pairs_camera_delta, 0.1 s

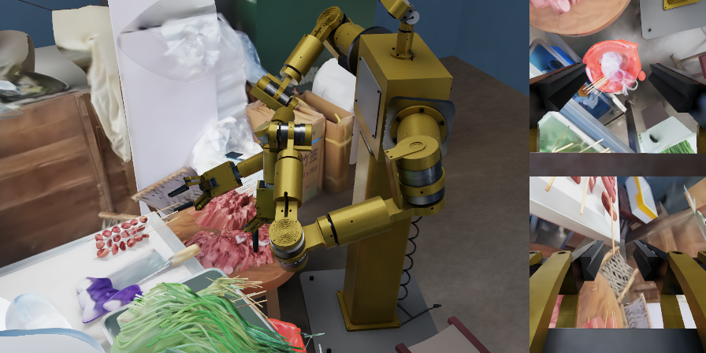R -281 80 1967, -86 40 32, -37 -92 15, 39. L 20 207 1732, 0 82 57, 100 6 -8, 77. Camera 1369, 0 -83 -56

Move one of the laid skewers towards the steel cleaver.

R: position x=+10 y=-6 z=-5 rotation rx=+0.5 ry=+0.1 rz=-0.2 grip=+1 | L: position x=+0 y=+0 z=+0 grip=+1
